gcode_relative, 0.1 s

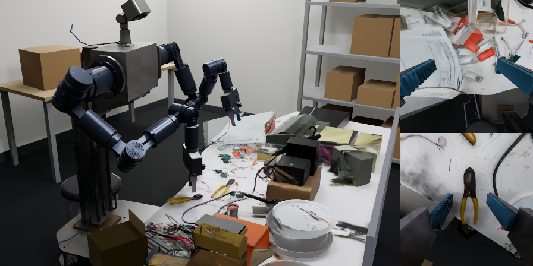R 371 -171 63, 0 0 -100, 57 -82 0, 51. L 388 430 158, 28 0 -96, -1 -100 0, 92. Camera 950 -1678 884, -32 88 -34, 94 34 0

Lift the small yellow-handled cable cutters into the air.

T1 G91 G1 X-1.3 Y-0.3 Z-15.0 A0.0 B0.2 C-0.4 S42.9
